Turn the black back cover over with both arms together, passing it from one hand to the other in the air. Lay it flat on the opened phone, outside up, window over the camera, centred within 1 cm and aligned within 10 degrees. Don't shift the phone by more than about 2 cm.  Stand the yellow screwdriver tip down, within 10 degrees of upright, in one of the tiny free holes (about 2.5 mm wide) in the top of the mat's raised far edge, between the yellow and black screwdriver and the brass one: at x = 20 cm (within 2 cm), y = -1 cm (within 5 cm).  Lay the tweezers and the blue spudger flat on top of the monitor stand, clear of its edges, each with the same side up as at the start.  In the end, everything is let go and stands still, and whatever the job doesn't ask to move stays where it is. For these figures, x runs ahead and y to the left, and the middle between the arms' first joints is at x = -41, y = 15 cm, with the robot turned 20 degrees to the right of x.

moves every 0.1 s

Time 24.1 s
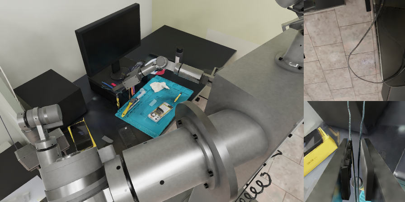C546 R441698465417554488508533594008e582669452 L394705353500600499575501566096e424690312

R488536561522508481492e473460542
R499527579522511484492e478462538
R505514577518510489492e484468529
R505504553511507494492e491480518
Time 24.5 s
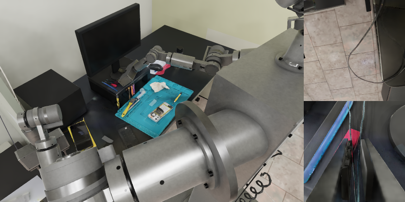C546 R441708494431570516526503597008e574656466 L394705353500600499575501566096e424690312

R502500521504503498492e496491507
R500499505
hold
hold
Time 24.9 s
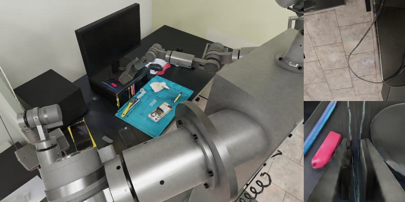C546 R441708498431570519527501596008e573654468 L394705353500600499575501566096e424690312

hold
R500501500
R500502500
R500503500
R500503500
R500502500
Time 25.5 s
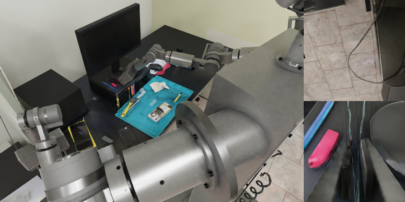C546 R441709498432570519527500596008e573654467 L394705353500600499575501566096e424690312

R500502499
R500502499
R500503499
R500503500
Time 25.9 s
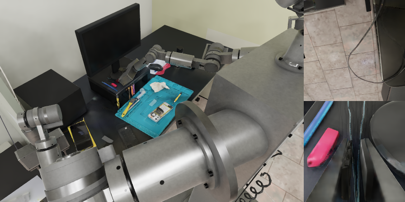C546 R441710498431570519527501596008e573654467 L394705353500600499575501566096e424690312

R500502500
R500501499
R500500500
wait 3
R500500500500500500514
R500500500500500500511
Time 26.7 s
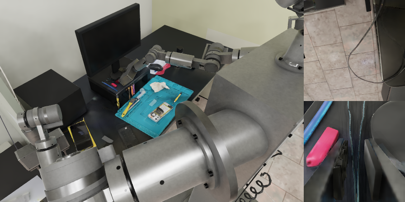C546 R441710498431570519527501596018e573654467 L394705353500600499575501566096e424690312

hold
hold
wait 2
R509482497
R517463494
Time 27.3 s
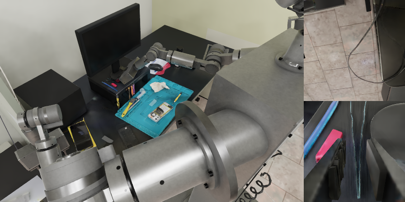C546 R444705496432571519527500596019e575657468 L394705353500600499575501566096e424690312

R528461493500500501540
R537462490500500501540
R538466490500501500540
R535468490500501500537e514517495
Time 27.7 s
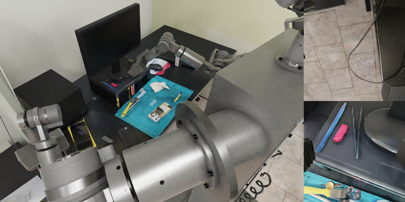C546 R459689492432571519527500596084e583667469 L394705353500600499575501566096e424690312

R519482495500500500519e507509494
R504496499
hold
hold
L501500504e500499501
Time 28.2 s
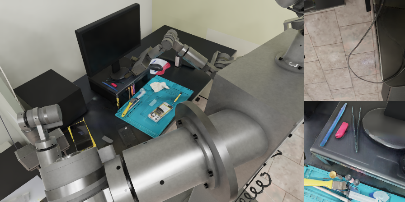C546 R462686491432571519527500596095e585669468 L394705354500600499575501566096e424690313

L504500516501502501500e499498504
L509499531503504502500e498496508
L516499544504506503500e497494511
L525500553504508503500e496492515
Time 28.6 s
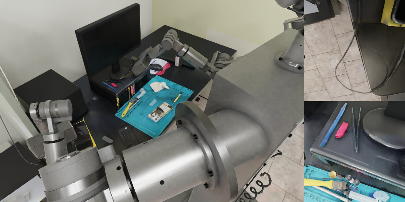C546 R462686491432570519527501596095e585669468 L400705369497600504580500560096e423688316

L534503559504508503500e496490518
L543506562504508502500e496488520
L552509559503509501500e496486523
L559514553502508500500e496485523
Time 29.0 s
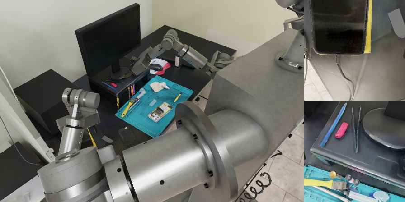C546 R462686491432570519527501596095e585669468 L420709395496599510587499550096e422683325

L564519545500507499500e497485524
L565524535499506499500e499485524
L562529525498504498500e499485522
L556532514496502498500e500485521
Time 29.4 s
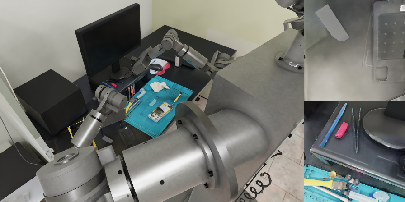C546 R462686491432570519527500596095e585669468 L448720409500600509590497544096e421676334

L548533506495500499500e501486519
L541532501495499500500e501488517
L531529497496499500500e501489514
L523525495496498500500e501492511
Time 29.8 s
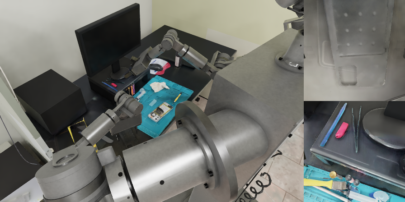C546 R462686491432570519527500596095e585669468 L464733409501600502589498546096e421671341

L514519494497498501500e501494508
L508510497e501496505
L502504499e500499502
hold
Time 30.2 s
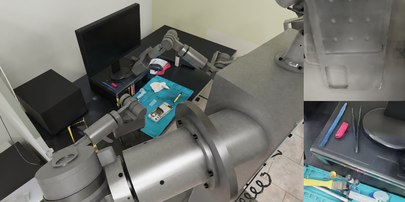C546 R462686491432570519527500596095e585669468 L467737408500600500589500547096e421670343

hold
hold
hold
L500501499499499500486
L499501499499499499486
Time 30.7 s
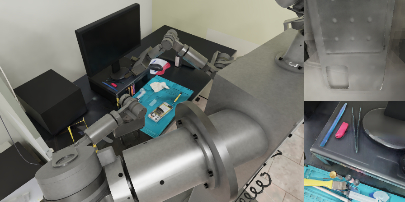C546 R462686491432570519527500596095e585669468 L467737408500600500588500547086e421670342

L500501500500500499495
L499502499
L499503498
L499502499
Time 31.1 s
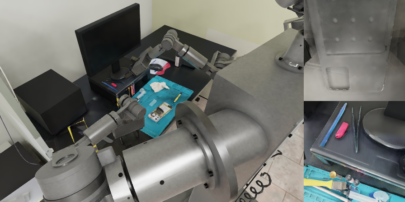C546 R462686491432570519527500596095e585669468 L467738407501600500588500547084e421670342

L499502499
L499502499
L500502498
L500503499500499500500
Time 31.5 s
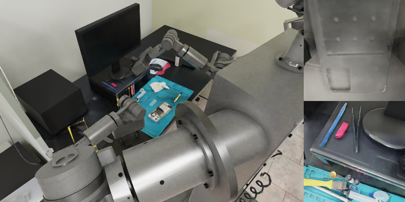C546 R462686491432570519527500596095e585669468 L467739407501600500588500547084e421671341

L500503500
L500502499
hold
L500501500
L500501500
L500501500
L500501500
L500502500
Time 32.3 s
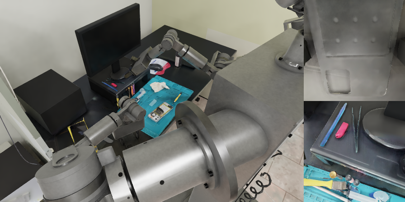C546 R462686491432570519527500596095e585669468 L467740407501600500588500548084e421671341

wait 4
L500499500
L500498500
hold
L500501500
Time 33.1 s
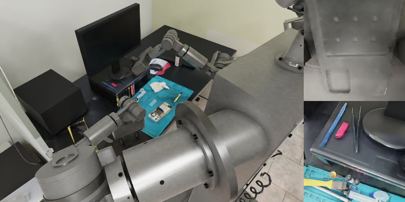C546 R462686491432570519527500596095e585669468 L467740407501600500588500548084e421671341

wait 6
L500501500
hold
hold
hold
hold
L500501500500500500486
L500501500500500500486
L500499499500500500492
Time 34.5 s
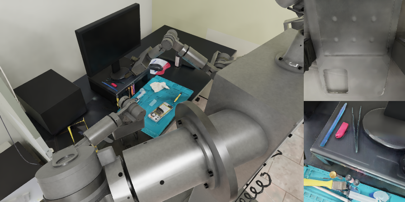C546 R462686491432570519527500596095e585669468 L467740407501600500588500548073e421671341

L500500500
hold
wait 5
L501498501e500500500
L505494504501499497500e502501500
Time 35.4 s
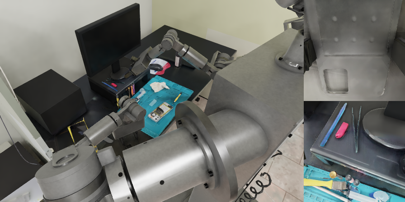C546 R462686491432570519527500596095e585669468 L467739407501600500588499548072e421671341

L511488509502497494500e504503499
L516482513503496492500e507505500
L519476516504494490500e510506500
L521471519505493488500e512507500
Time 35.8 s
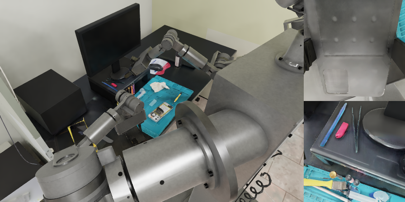C546 R462686491432570519527500596095e585669468 L474730413514599506583485554072e425673341

L522467520505492486500e514508501
L522463521504491484500e517509501
L521460521504490482500e519510500
L518458520504489481500e520511499
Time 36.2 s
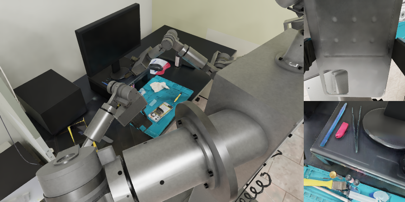C546 R462686491432570519527500596095e585669468 L483713422536592516567462564072e432677341

L514458518504489480500e522512498
L510459517504488478500e524513497
L506460515503487477500e526513496
L501463512501487476500e528512497
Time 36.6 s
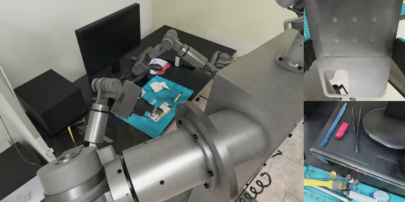C546 R462686491432570519527500596095e585669468 L486696429560574529538441571072e442682340

L497468509500487476500e529511496
L494473507500488476500e530511495
L491478504500488476500e530510495
L488484502499488477500e531509494
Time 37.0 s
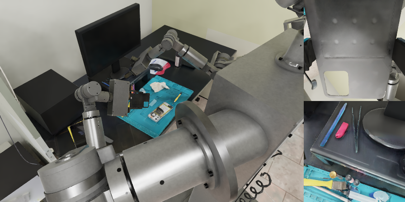C546 R462686491432570519527500596095e585669468 L482685432576550542501434575072e455687338

L487489499498488477500e530508494
L488494497497489478500e530507493
L488499495497490479500e529505494
L489502494497490481500e527504494
